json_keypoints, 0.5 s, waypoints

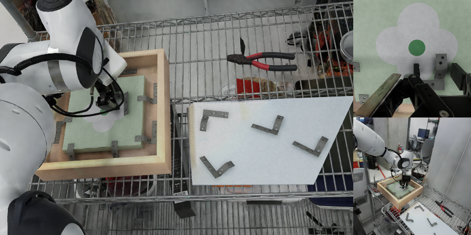R 759 113 60, -1 2 -100, 99 14 -1, 50. Camera 295 -207 866, 44 17 -88, 6 -98 -16
{"arm": {"points": [760.7, 111.6, 179.8, 724.8, 108.5, 60.2, 793.9, 118.4, 59.6]}}

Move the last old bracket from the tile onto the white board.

{"arm": {"points": [767.5, 115.7, 181.0, 733.0, 110.9, 61.0, 802.4, 120.9, 61.1]}}
